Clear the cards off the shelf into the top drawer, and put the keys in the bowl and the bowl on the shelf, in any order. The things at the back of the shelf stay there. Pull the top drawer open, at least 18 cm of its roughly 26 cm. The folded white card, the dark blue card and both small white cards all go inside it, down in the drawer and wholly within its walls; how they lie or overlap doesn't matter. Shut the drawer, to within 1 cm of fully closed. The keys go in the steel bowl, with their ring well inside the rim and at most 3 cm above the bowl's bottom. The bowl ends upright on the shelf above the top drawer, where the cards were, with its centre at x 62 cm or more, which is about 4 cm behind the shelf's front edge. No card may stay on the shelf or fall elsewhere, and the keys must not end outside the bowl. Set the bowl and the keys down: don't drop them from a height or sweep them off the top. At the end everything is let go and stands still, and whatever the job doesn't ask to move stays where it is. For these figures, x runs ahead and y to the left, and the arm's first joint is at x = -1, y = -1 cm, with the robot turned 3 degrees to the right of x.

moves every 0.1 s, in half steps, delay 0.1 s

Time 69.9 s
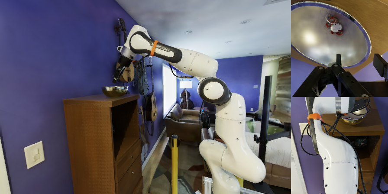C507 R452496441447582523499526403057e578510388

R514512472505482495493
R514512472505482495493
R516510472505482495495
R514510476503484496500
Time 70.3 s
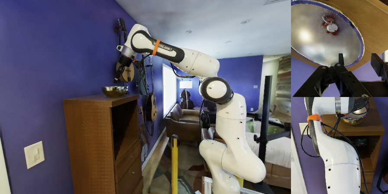C507 R453496438448583521506529404050e579510389

R511510481502488498500
R508510487500492498500
R506510489500494498500
R506510489
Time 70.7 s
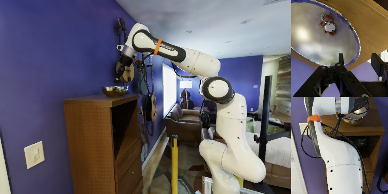C507 R454496437448583520509529405050e580509389

R503510490
R503508492
R503506494
hold
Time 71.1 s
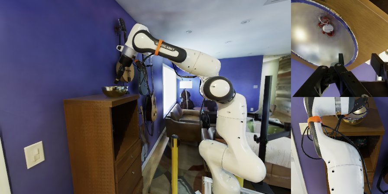C507 R454497436448583520512530405050e581509390

hold
hold
R496498501
R494496501
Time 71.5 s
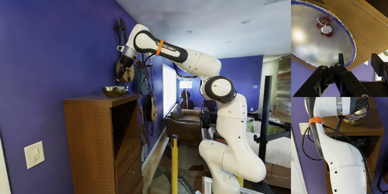C507 R455498436448584519513529405050e583509391

R494496501
R496496501
R496498501
R498498502
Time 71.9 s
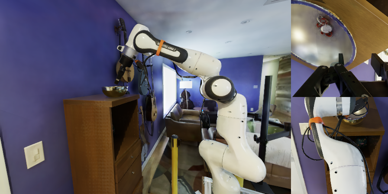C507 R455497436448583519512529405050e583509391

R497500504
hold
R491516507501500496494
R484532510499498492494
R478544513497498490492
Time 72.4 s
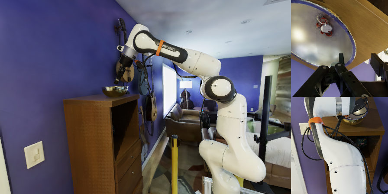C507 R454498436449584519512529405043e582509390

R476546513497496490500
R478540511499496492500
R482532510499496494500
R489520509499496496500
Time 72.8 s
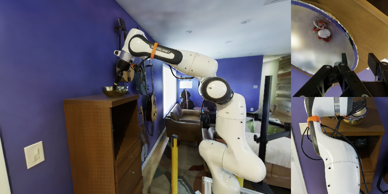C507 R451504437452586519512528405040e579510388

R491516509
R491514509
R489514509
R489516509
